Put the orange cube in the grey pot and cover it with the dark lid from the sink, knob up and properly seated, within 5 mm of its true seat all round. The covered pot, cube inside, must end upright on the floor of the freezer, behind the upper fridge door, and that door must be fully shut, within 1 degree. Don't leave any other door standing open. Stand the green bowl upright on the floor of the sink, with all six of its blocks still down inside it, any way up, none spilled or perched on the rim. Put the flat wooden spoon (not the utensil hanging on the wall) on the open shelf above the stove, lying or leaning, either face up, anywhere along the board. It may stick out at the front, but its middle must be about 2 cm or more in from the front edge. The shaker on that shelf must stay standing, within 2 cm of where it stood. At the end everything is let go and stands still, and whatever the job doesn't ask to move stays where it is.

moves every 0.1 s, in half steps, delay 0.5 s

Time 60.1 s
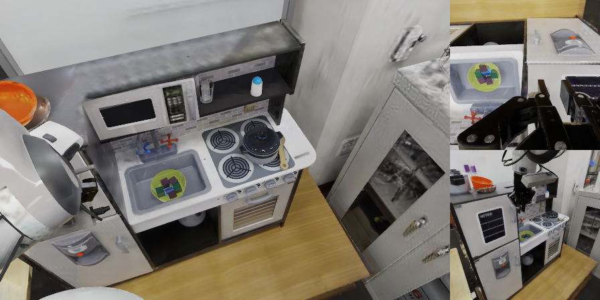C552 R424647324494597522405501470023e504575220

R494502513
R497500503
hold
hold
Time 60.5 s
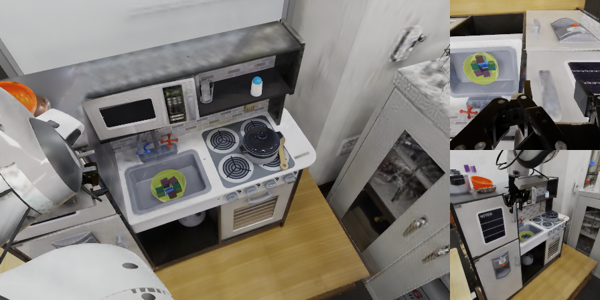C552 R420650336493597521405500470051e501578227

R500498500500500500460
R500498500500500500460
R500498500500500500460
R500498500500500500463
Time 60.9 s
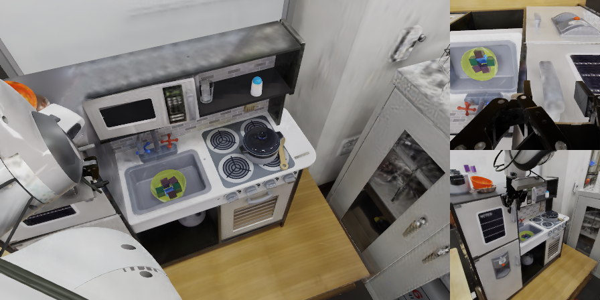C552 R419651338493597522405500470051e499580231

R500498500500500500472
R497498499498500501479
R502500480498508501479
R504500464500516500479
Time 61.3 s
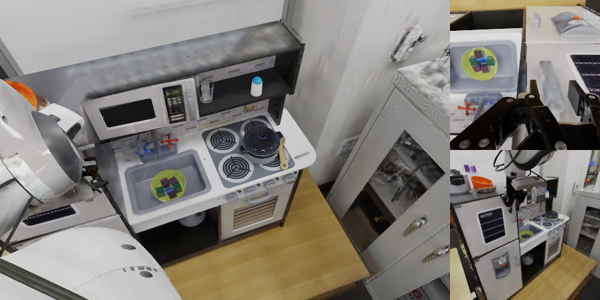C552 R419651338493597522405500470028e499580231

R505500441500526500490
R505500430503530501490
R499500420503536501490
R495500413502538499490
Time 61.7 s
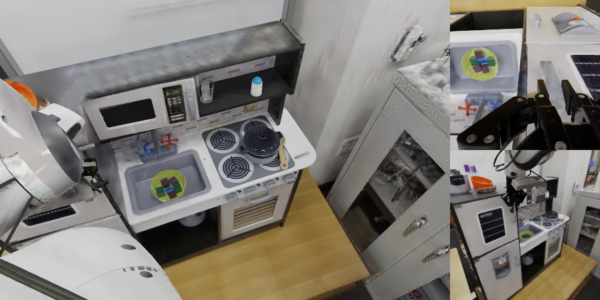C552 R420651337494598521404500472021e500579229

R486500414500538500490
R483500415500538500490
R475500418502538499490
R471500417502540499490
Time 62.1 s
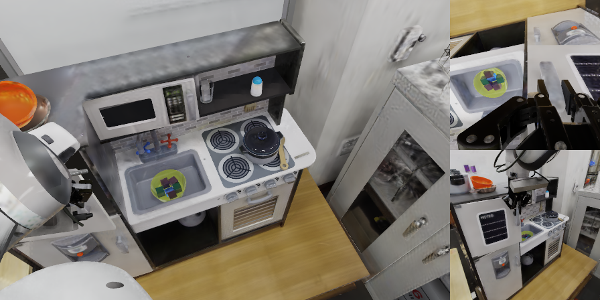C552 R421651323499598522400500494021e502576221

R464498423502538499490
R461498427500538500490
R454498429500538500490
R450498431499540498490
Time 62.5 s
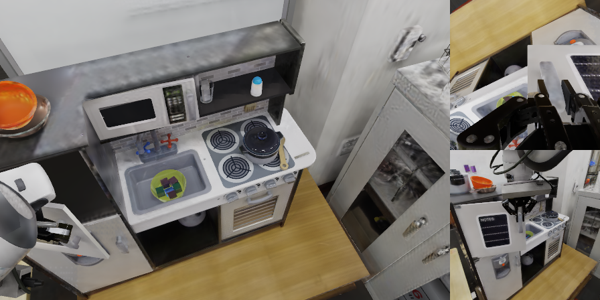C552 R417651305505598521403500523021e504573214

R444498437499540498490
R441500440499540498490
R439500447499538498490
R436500451501538497490
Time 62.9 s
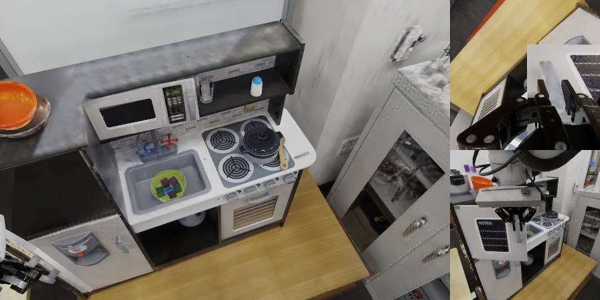C552 R409651289511598519413500550021e501573212

R442500461499532498490
R449500469499528498490
R463500479499520498490
R471500485499516498490
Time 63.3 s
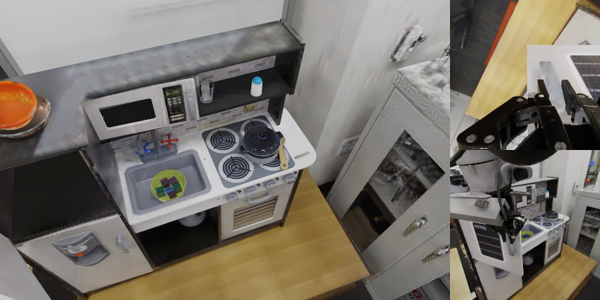C552 R396651276516598515431500573021e494576215

R487500492499506498490
R497500497
hold
hold
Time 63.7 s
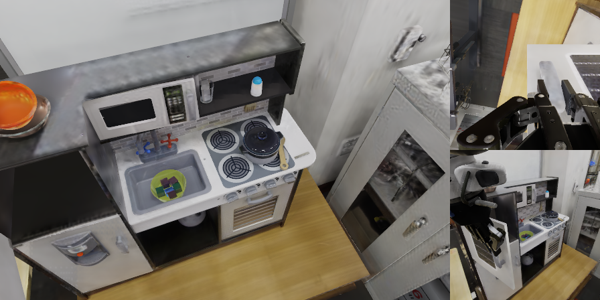C552 R385651269519597512448500585021e485581219

R502500499500500500529
R502500499500500500529
R502500499500500500529
R500500500500500500520
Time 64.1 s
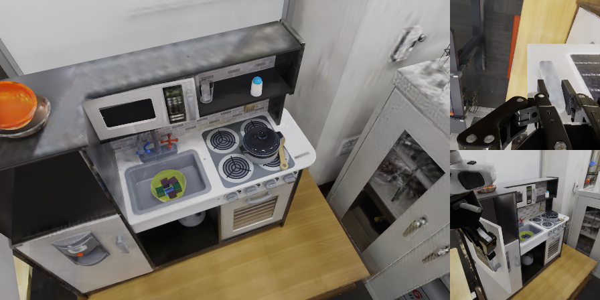C552 R383651268520597511450500587021e482583221

R483484489500500500511
R465466480
R466440482
R482428496
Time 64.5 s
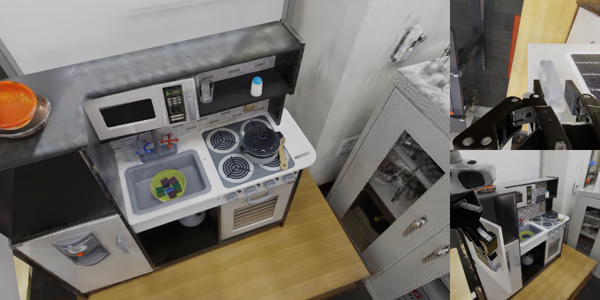C552 R384650268520597511450500587039e482583220

R506410517
R519400525
R528418531
R529442528502502499500
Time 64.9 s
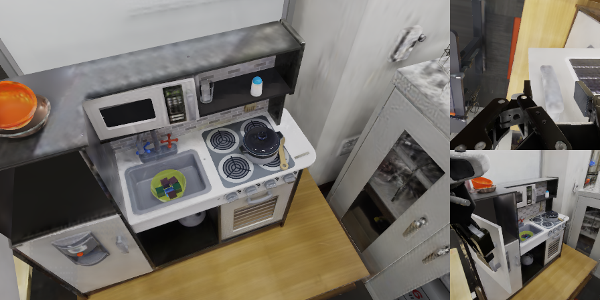C552 R379644265520597511450500587050e479585221

R539472537504502499500
R554484545506500498500
R573504557
R578522557504500499500
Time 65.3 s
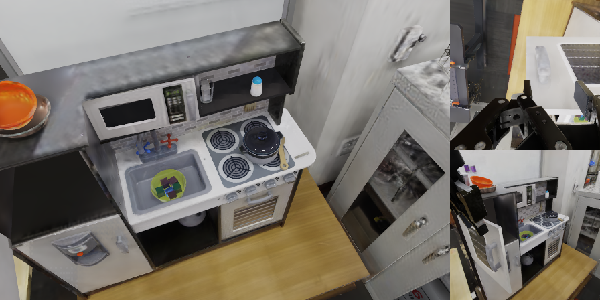C552 R382625269520597511450500587050e477587222

R587544565504502499500
R592554569506502498500
R597564572506502498500
R597570572506500498500
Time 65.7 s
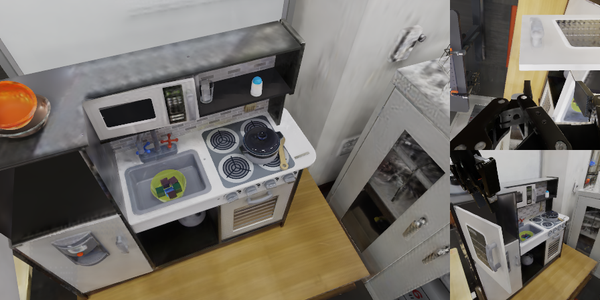C552 R393621278521597514451498587050e482584221

R595574570506500498500
R597576572508500499500
R597574572508500499500
R597574570506500498500
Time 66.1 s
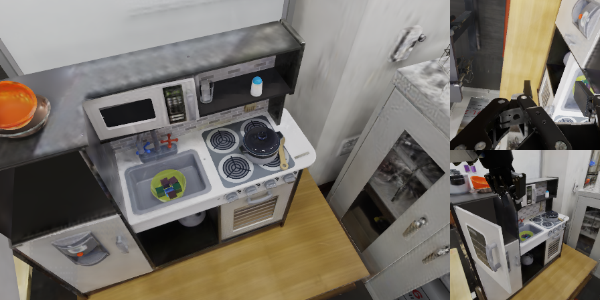C552 R412631292523596516452497588050e495576217

R596572572506500498500
R594572573508500497500
R596572572508500497500
R594572573506502498500
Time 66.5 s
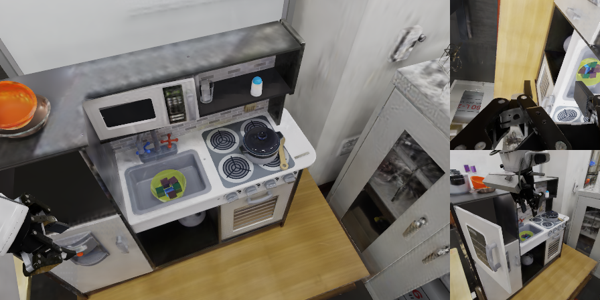C552 R433646307525595520453494588050e504573214

R592570580506502500500
R590570587508500497500
R586566588508500497500
R583562592508500497500
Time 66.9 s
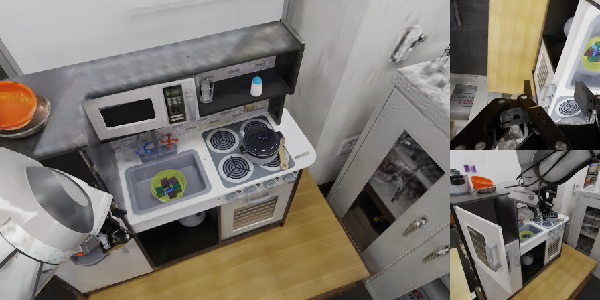C552 R453661322527593523453492588050e508573216

R581558599508500497500
R579556604507500495500
R568550609507502495500
R564542615508502497500
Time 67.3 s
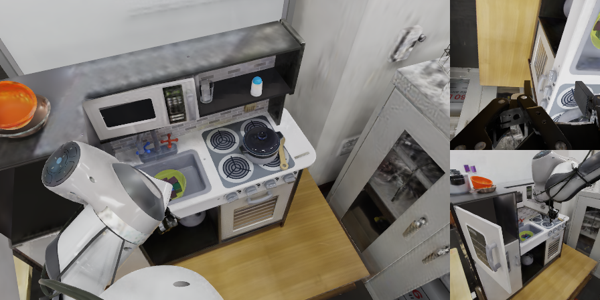C552 R473676338529592527454489588050e509575223

R558534622508500497500
R554530623507500495500
R546526624507502495500
R543526623507502495500
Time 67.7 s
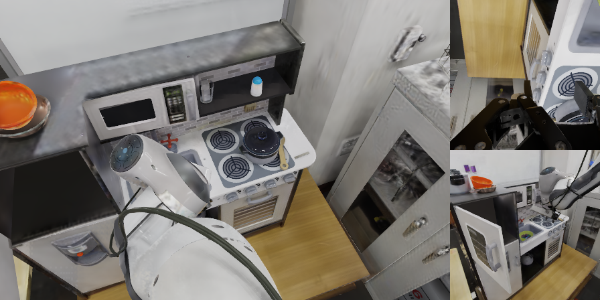C552 R490688358531590531455486588050e509581237

R539520605506502498500
R533518588506500498500
R515508550
R506504523
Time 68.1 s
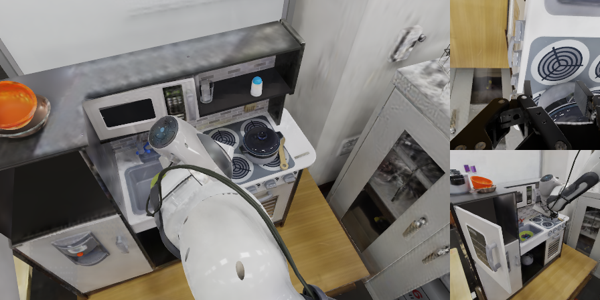C552 R501695383533588535455482588050e509593253

R499500504
hold
hold
hold
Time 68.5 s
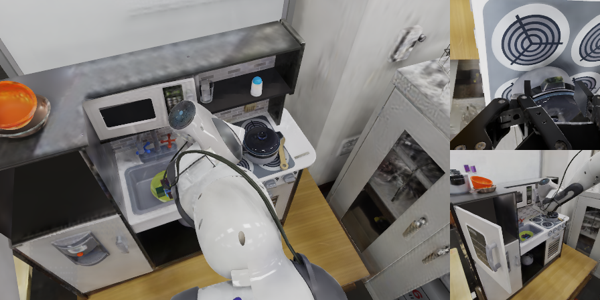C552 R508699400535586538455479587050e509605264

hold
hold
hold
hold
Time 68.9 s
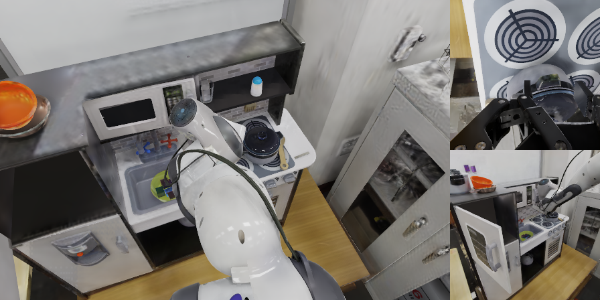C552 R508698401535586538455479587050e509607265

R508522512500502500506
R518544526500504500506
R525562536500504500505
R525562536
R516534520
R508514510
hold
